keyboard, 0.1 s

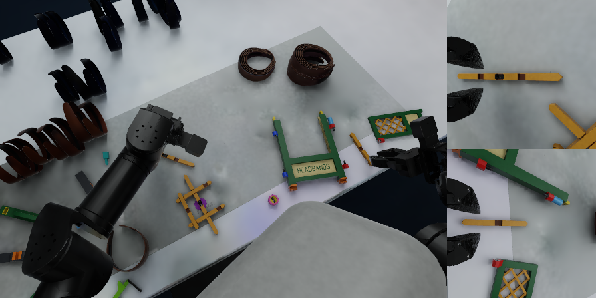R 500 822 312, -21 87 46, 91 0 41, 30. L -216 818 330, -24 97 8, -33 -1 -94, 30. Camera 872, 0 93 38, 100 0 0

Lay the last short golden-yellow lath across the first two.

R> a1 f3 w1
